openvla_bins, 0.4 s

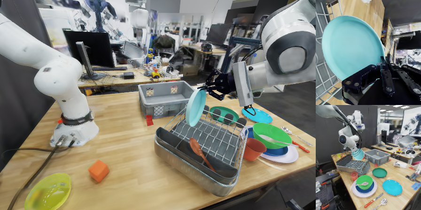R 187 -71 551, -74 12 66, -25 -96 -11, 3. Camera 527, 3 -84 -55

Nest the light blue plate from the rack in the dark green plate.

127 119 123 128 128 127 1
